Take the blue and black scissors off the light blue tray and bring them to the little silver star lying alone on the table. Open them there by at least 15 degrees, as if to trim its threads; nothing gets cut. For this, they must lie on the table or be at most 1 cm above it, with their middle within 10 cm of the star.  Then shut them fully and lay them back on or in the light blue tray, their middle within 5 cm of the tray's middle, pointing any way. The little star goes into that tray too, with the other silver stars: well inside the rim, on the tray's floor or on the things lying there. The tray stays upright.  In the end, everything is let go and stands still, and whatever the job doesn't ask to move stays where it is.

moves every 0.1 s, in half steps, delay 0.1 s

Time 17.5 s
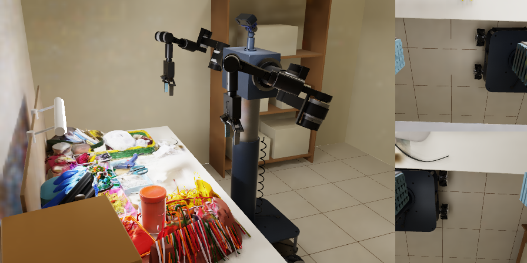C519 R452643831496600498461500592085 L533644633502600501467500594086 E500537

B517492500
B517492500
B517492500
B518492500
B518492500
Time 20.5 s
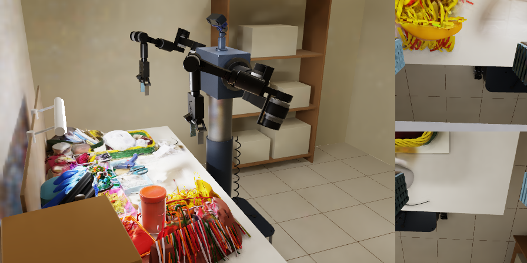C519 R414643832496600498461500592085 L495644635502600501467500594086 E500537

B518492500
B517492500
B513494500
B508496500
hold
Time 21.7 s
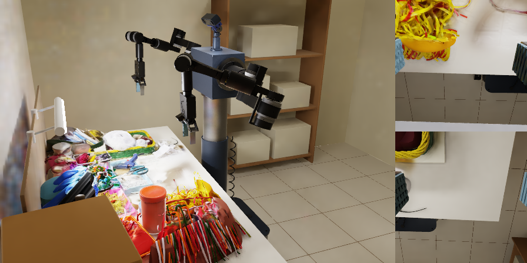C519 R409643833496600498461500592085 L485645635502600500465500594086 E500537

L434516500498492499500
L421522506498490499500
L410528512497488501500
L400534522497488501500
L395542533498488499500
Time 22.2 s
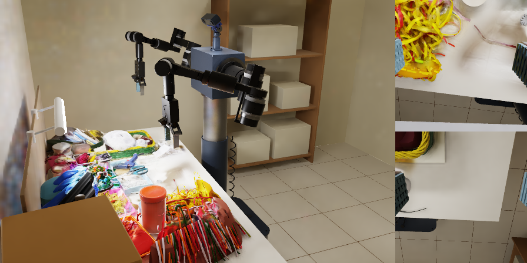C519 R409643833496600498461500592085 L463651637502600499455502589086 E500537

L393552545500488500500
L395560556499488502500
L399564568499488502500
L408568578500488500500
L418570586500490500500
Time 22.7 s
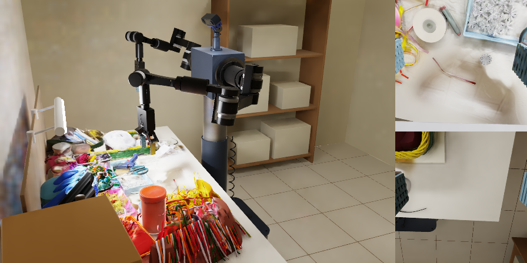C519 R409643833496600498461500592085 L436666651501600499443502582086 E500537

L429568591500490500500
L440564590502490501500
L452560587501492503500
L464552578501494503500
L473542565502496501500
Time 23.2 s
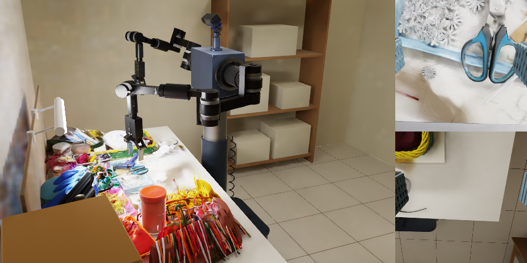C519 R409643833496600498461500592085 L421682673500600500436500577086 E500537

L483530549500496500500
L491518529
L498506512
hold
hold
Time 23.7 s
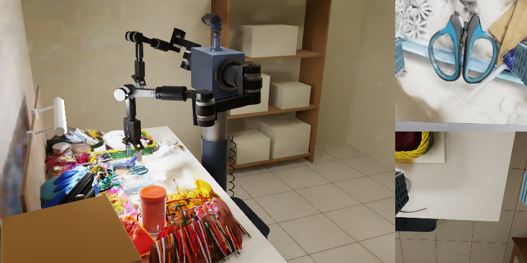C519 R409643833496600498461500592085 L419686680500600500435500576086 E500537

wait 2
L508524507
L525566525500506500500
L531574531501508498500
L518538515
L503508503
hold
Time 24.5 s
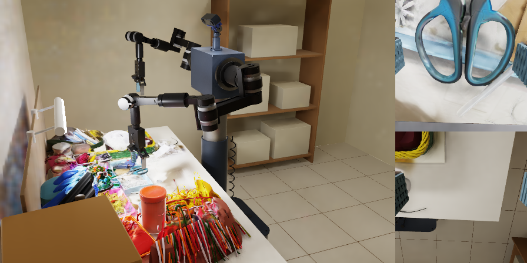C519 R409643833496600498461500592085 L423698684501600500437501578086 E500537

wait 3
L499502502500500500478
L497502501500500500478
L497504501500500500460
L499506502500500500478
L499506502500500500490
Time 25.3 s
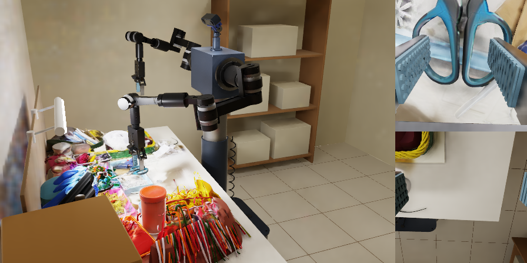C519 R409643833496600498461500592085 L423698685500600500437500578036 E500537

L500506500
L500508500
L500512500
L500512500
L500510500
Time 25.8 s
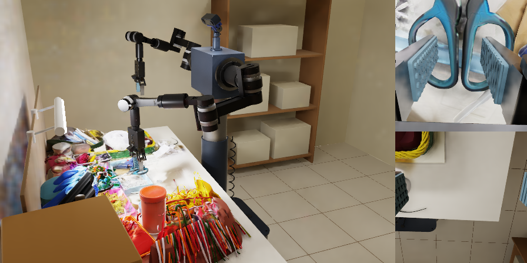C519 R409643833496600498461500592085 L423700685500600500437500578038 E500537

L500504500500500500471
L500502500500500500471
L500500500500500500480
L500500500500500500487
L500500500500500500487
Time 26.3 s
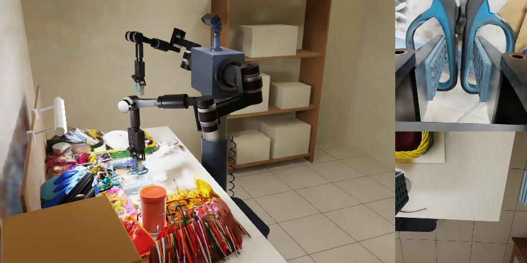C519 R409643833496600498461500592085 L423701684500600500437500578023 E500537

L500500500500500500487
L500494500
L500488500
L502474501
L502462501
L509450499
L515442499
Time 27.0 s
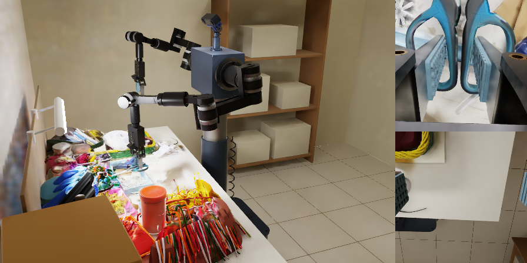C519 R409643833496600498461500592085 L424694685500600500437501578023 E500537

L510464497
L503490499
hold
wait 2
L504502500500502500490
L516506498500504500490
